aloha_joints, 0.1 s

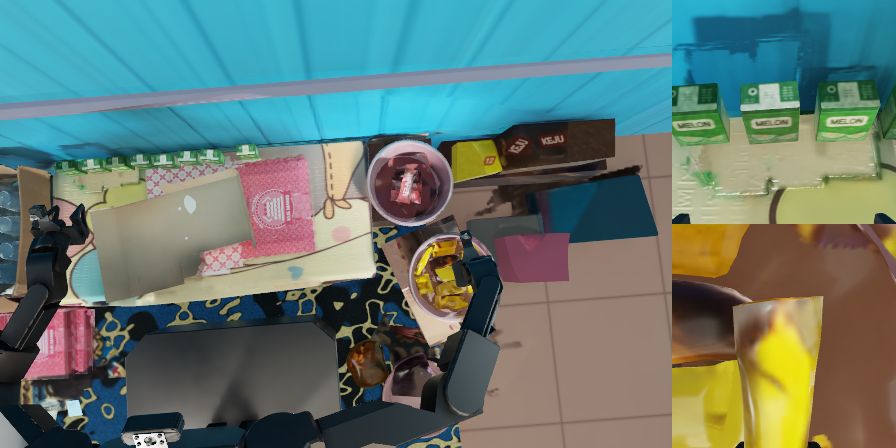R joints -27 70 45 -44 -64 35 57, 303 -680 52, 1 -8 -100, 14 -99 8, 18. L joints 33 -50 -43 102 54 35 -40, 534 324 201, 82 0 -57, -1 -100 -1, 59. Camera 342 -328 1377, 9 0 -100, -8 -100 -1
[0.580, -0.873, -0.752, 1.773, 0.950, 0.614, -0.699, 0.59, -0.477, 1.224, 0.782, -0.773, -1.118, 0.613, 0.996, 0.18]

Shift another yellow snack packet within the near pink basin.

[0.580, -0.873, -0.752, 1.773, 0.950, 0.614, -0.699, 0.60, -0.569, 1.194, 0.819, -0.666, -0.941, 0.767, 0.881, 0.16]
